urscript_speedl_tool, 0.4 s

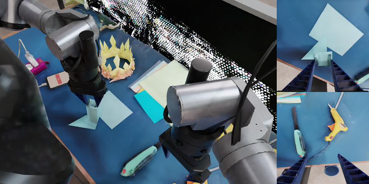R 104 572 185, 1 100 0, 64 0 -77, 74. L -162 630 423, 0 100 0, 98 0 -20, 39. Camera 720, 0 80 60, 100 0 0

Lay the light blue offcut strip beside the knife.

speedl(in_tool([0.000, 0.000, 0.000, 0.00, 0.00, 0.00]), a=5) # right
rq_move(72) # right
speedl(in_tool([-0.117, 0.065, -0.003, 0.00, 0.00, 0.29]), a=5) # left
rq_move(171) # left
